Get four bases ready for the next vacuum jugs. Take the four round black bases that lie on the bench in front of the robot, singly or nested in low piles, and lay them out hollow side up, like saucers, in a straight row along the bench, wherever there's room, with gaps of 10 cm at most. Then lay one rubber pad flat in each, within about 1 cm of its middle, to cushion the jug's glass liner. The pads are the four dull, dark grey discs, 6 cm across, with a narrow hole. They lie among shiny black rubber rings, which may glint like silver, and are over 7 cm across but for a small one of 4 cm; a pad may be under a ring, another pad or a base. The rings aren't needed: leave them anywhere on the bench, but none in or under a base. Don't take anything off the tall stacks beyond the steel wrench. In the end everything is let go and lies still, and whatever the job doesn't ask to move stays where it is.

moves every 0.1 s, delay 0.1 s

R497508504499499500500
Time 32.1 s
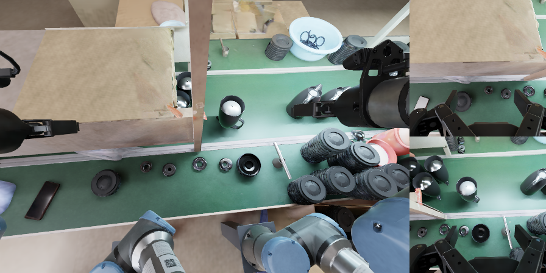C566 R570589308495587549600502508088 L416591294496587549600500508087

R489529515496496498500
R479562528492492496500
R470595535489488494500
R467622530486485494500
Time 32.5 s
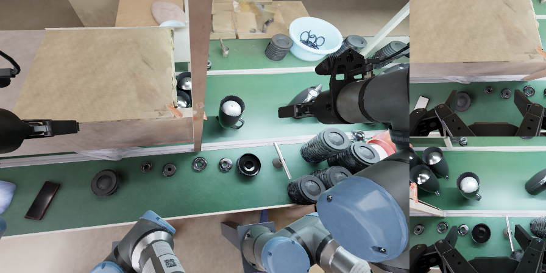C566 R562613317495592540598498518088 L416591294496587549600500508087

R468641517484482493500
R474650497482481493500
R483648476483481494500
R492636458483482495500
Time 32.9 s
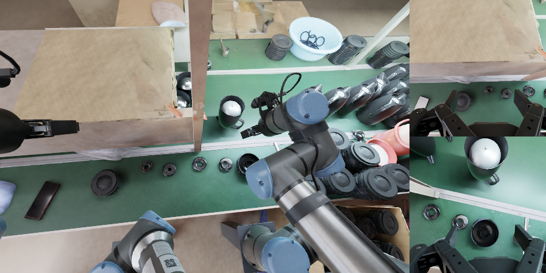C566 R554667314497598518591496541088 L416591294496587549600500508087

R501617447484483496500
R506593445486485496500
R508566451489489498500
R506539467493493499500
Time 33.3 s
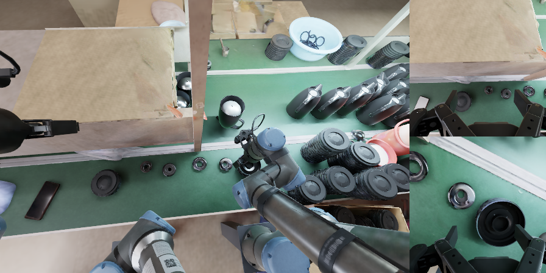C566 R556697297500600503583499556088 L416591294496587549600500508087

R503516485497497500500
R500504496
hold
hold
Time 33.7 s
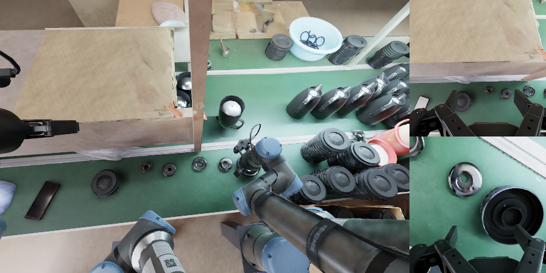C566 R557701293500600500582500558088 L416591294496587549600500508087

hold
hold
R500503501500500500460
R500507501500500500460
R500512501500500500460
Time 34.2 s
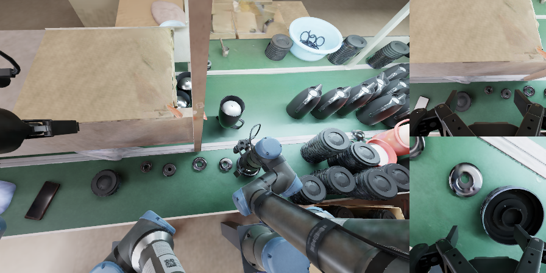C566 R557702294500600500582500558069 L416591294496587549600500508087

R500514500500500499460
R500513500500500499473
R500512500499500500482
R500511500
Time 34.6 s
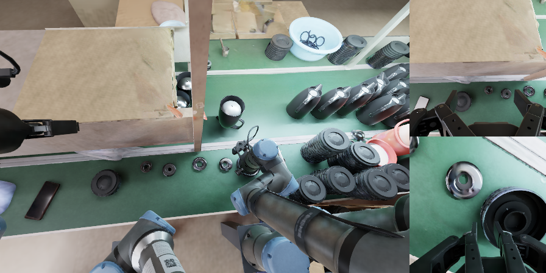C566 R557706294500600500582500558026 L416591294496587549600500508087

R500511499
R500509500
R500509499
R500506499
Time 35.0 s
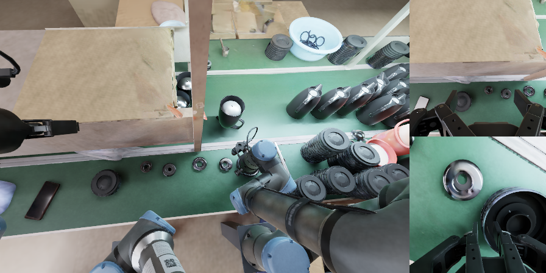C566 R557710294500600500582500558026 L416591294496587549600500508087

R500503499
R500500500500499500474
R500500500500499500474
R500500500500499500476
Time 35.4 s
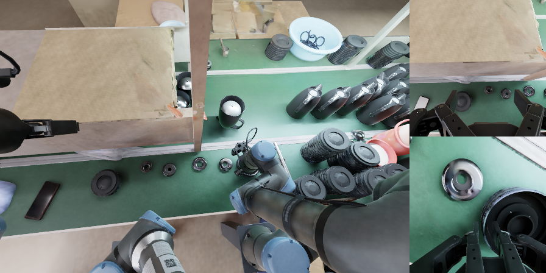C566 R557711294500600500581500558005 L416591294496587549600500508087

R500500500500500500493
hold
hold
R500497500
R500493500
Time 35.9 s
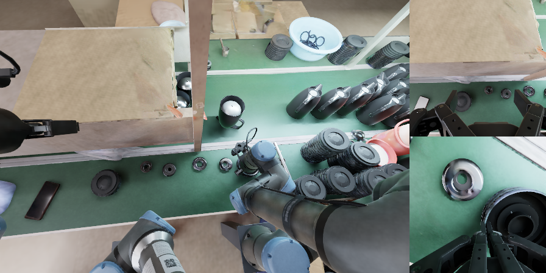C566 R557710294500600500581500558003 L416591294496587549600500508087

R500488500
R500486500
R500485500
R499485501
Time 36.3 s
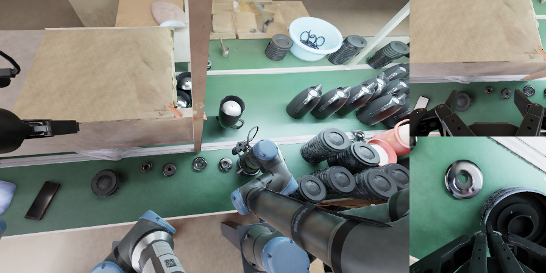C566 R557706294500600500581500558003 L416591294496587549600500508087

R499487501
R499489501
R500493500
R500497501
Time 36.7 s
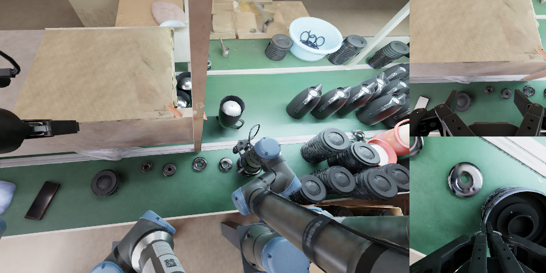C566 R557702294500600500581500558003 L416591294496587549600500508087

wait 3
R497500499
R488501495500502500497
R475503489500503500497
R464505482500505500497
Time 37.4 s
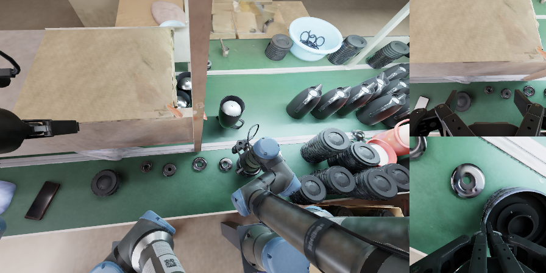C566 R553702292500600500582500557003 L416591294496587549600500508087

R458506476500506500497
R456507471500507500497
R458507467500507500497
R462507465500506500497
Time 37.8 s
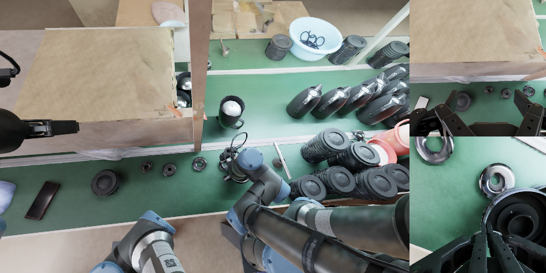C566 R538705282500600500586500550003 L416591294496587549600500508087

R467505466500506500497
R474505470500506500497
R481503476500505500497
R489503485500503500497
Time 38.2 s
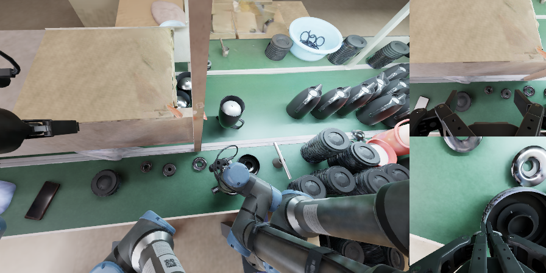C566 R528707270500600500590500544003 L416591294496587549600500508087

R495501493
hold
hold
hold
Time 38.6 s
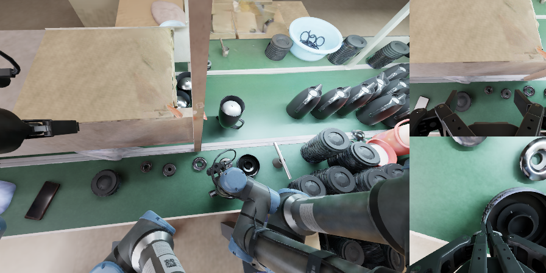C566 R527707268500600500590501543003 L416591294496587549600500508087

hold
R501503500
R501506500
R501510500
R501512500
R501513500
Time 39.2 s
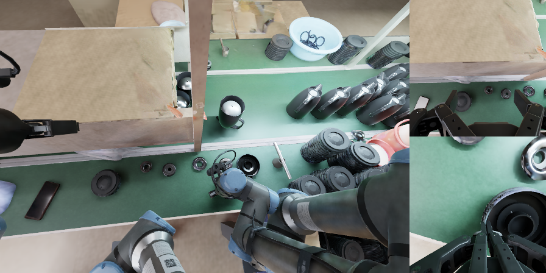C566 R527710268499600500590501543003 L416591294496587549600500508087

R501513500
R501512500
R500510500
R500506500
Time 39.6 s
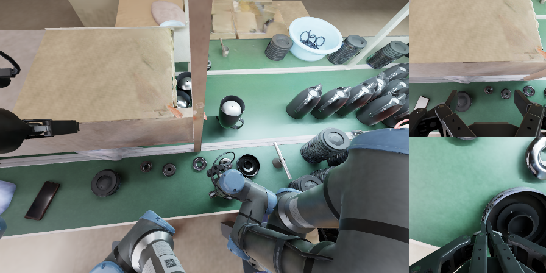C566 R527714268500600500590501543003 L416591294496587549600500508087

R500502500
R501500500500500499523
R501500500500500499523
R500500500501500500523
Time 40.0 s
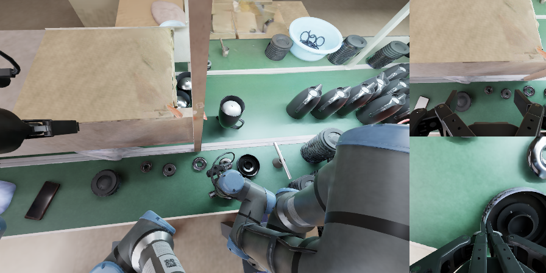C566 R527714268500600500590500543021 L416591294496587549600500508087

R499500500501500501510
R500497500
R500493500
R500488500
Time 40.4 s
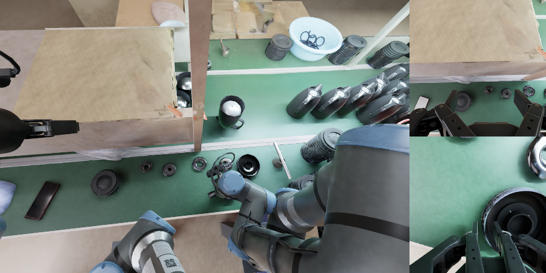C566 R527713268500600500590500543026 L416591294496587549600500508087

R499486500
R499485500
R499485500
R499487500
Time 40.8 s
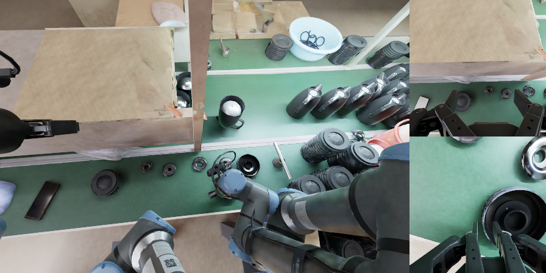C566 R527708268500600500590500543026 L416591294496587549600500508087

R499488500
R499493500
R499497500
hold
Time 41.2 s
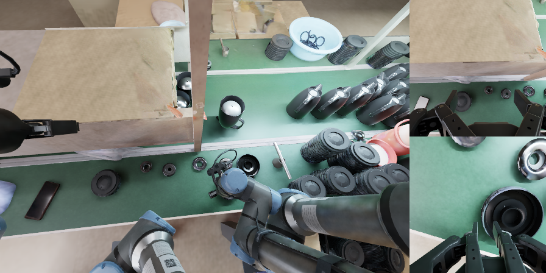C566 R527705268500600500590500543026 L416591294496587549600500508087

hold
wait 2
R502500504
R508500513500501500500
R516500526500502500500
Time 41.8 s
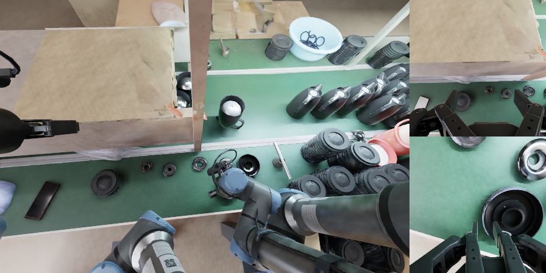C566 R528706270500600500590500543026 L416591294496587549600500508087

R526501538500503500500
R536503545500503500500
R545504547500504500500
R550505544500504500500
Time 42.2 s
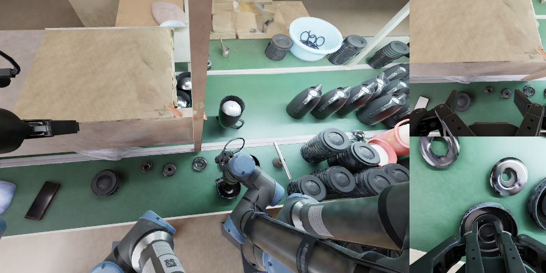C566 R539706285500600500592500539026 L416591294496587549600500508087

R550505538500503500500
R544505529500502500500
R530504517
R514502507
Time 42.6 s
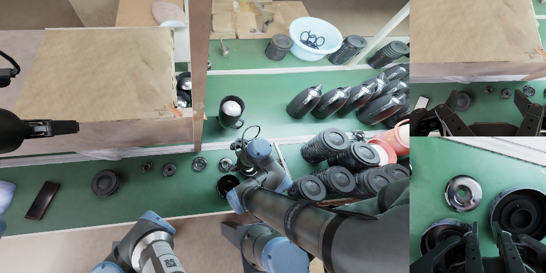C566 R555708297500600500594500535026 L416591294496587549600500508087

R504501502
hold
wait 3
R500503500
R500506499
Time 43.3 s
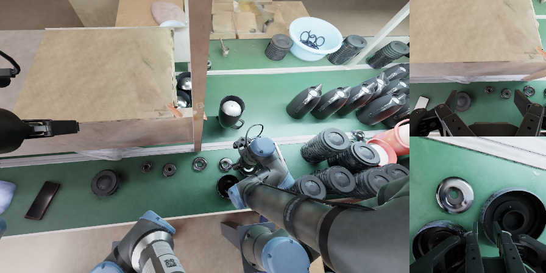C566 R556709298500600500594500535026 L416591294496587549600500508087

R500510499
R500511499
R500511499
R500510499
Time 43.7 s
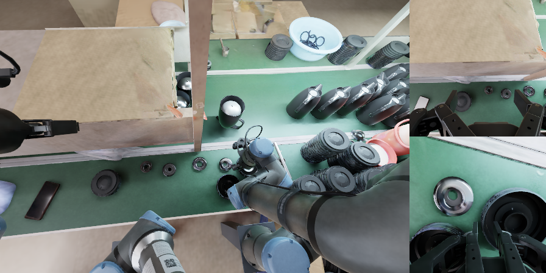C566 R555712298500600501594500535026 L416591294496587549600500508087

R500506499
R500506499
R500506499
R500506499
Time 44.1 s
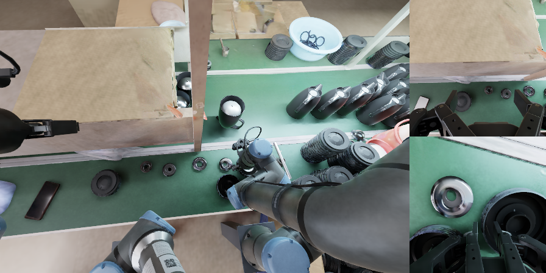C566 R556714298500600500594500535026 L416591294496587549600500508087

R500502499
hold
R500500499499500500474
R500500499500500500474
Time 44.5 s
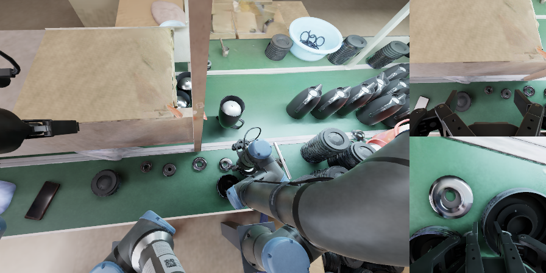C566 R556715298500600500594500535024 L416591294496587549600500508087

R500500500500500500476
R500500500500500500492
hold
hold
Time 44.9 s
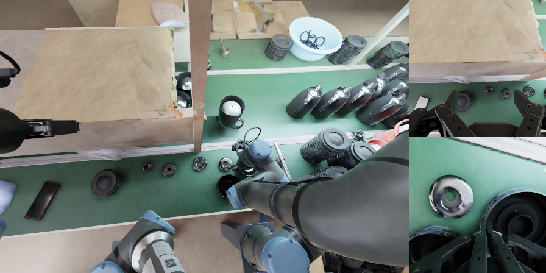C566 R555715298500600500594500535003 L416591294496587549600500508087

R500496500
R500493500
R500489500
R500487500
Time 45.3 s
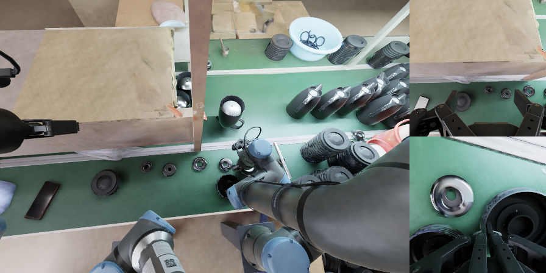C566 R556713297500600500594500535003 L416591294496587549600500508087

R500487500
R500489501
R500494501
R499497501
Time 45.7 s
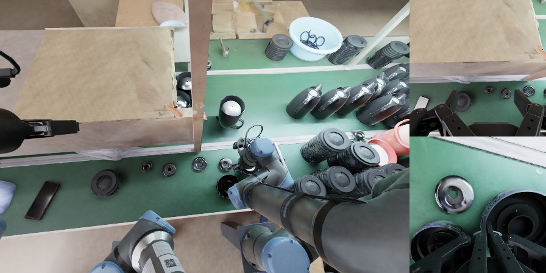C566 R556709298500600500594500535003 L416591294496587549600500508087

hold
hold
R501498494500503500497
R506495478500508500497
R512493458500515500497
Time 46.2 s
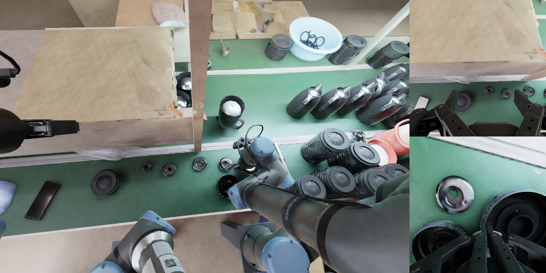C566 R556708295500600500595500532003 L416591294496587549600500508087

R516494447500518500497
R516496450500518500497
R512498465500513500497
R506500483500507500497
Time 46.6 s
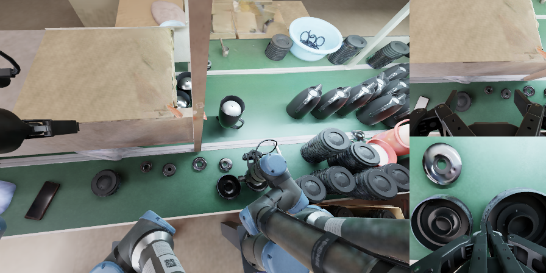C566 R562707278500600500599500511003 L416591294496587549600500508087

R502501495
hold
hold
hold
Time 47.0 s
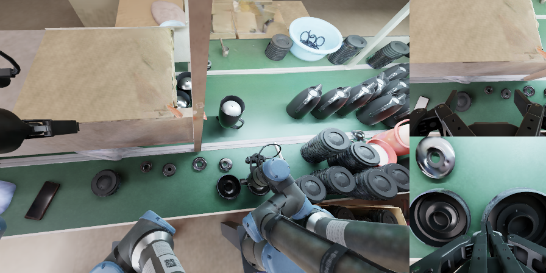C566 R563707277500600500600500510003 L416591294496587548600500508087

L494506502499500499500
L479524508496500498500
L458551514491500495500
L440580515486500493500
L431604510483501490500
L432623500482502487500
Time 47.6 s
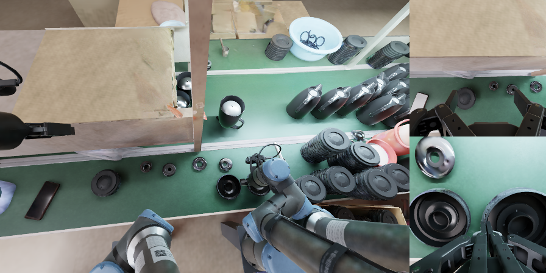C566 R563707277500600500600500509003 L397616298504593535599492508087

L441635488482503485500
L455638476483503483500
L472632467485503483500
L487619461487503483500
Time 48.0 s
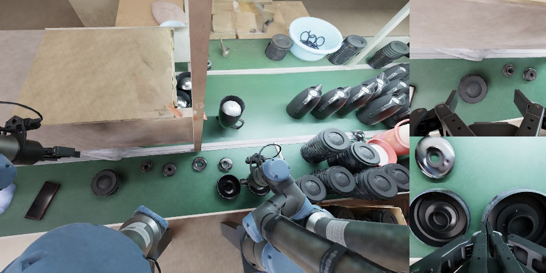C566 R563707277500600500600500509003 L379665291526595515596473508087

L500600461490503485500
L506575467492503488500
L507546479496502492500
L503520490498501497500
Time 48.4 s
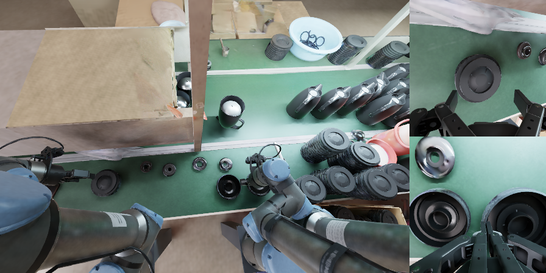C566 R563707277500600500600500509003 L380695279541591504591458508087

L501505497
hold
hold
hold
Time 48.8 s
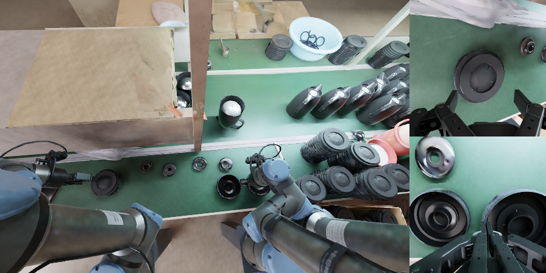C566 R563707277500600500600500509003 L381696278542591504590458508087

R500503500 L499504500500500505500
R500506500 L497508500499500510500
R500510500 L494512500499500516492
R500512500 L493513500499500518492
R500513500 L493514500499500519488
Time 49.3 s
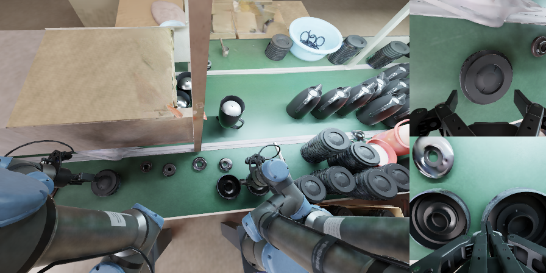C566 R563710277500600500600500509003 L379700278526597503596474509079

R501513500 L494514500499500519495
R501511500 L494514500499500517493
R501510500 L496514500499500514500
R500505500 L497514500499500508500
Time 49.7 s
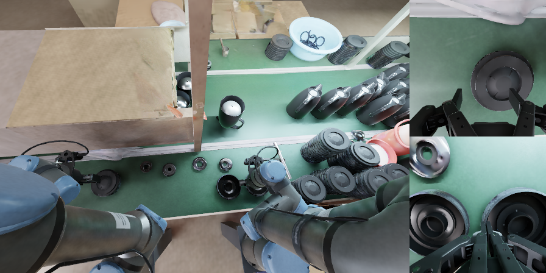C566 R563714277500600500600500509003 L376705278504600501599496509072

R500502500 L499513500499500505500
R500500500500499500523 L500512500
R500500500500499499523 L501511500
R500500500500499500523 L501507500500500499460
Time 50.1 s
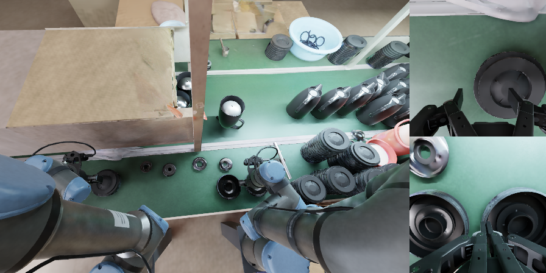C566 R563715277500600500600500510021 L376710278500600500600500509071

R500500500500500500510 L500503500500500499460
R500496500 L500500500500500500460
R500492500 L499500500500500500460
R499487501 L499500500500500500463
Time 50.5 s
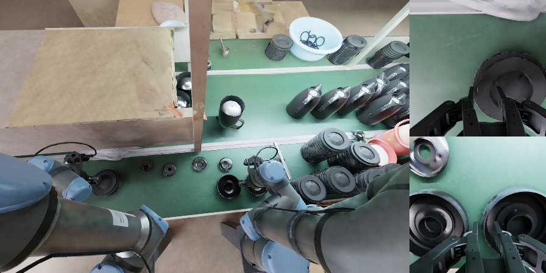C566 R563713277500600500600500510026 L376710278500600500600500509030

R498485501 L500500500500500500470
R497484501500500503500 L500500500501500500478
R496484501500500505500 L500500500501500500478
R495484501500500508500 L500500500500500500478
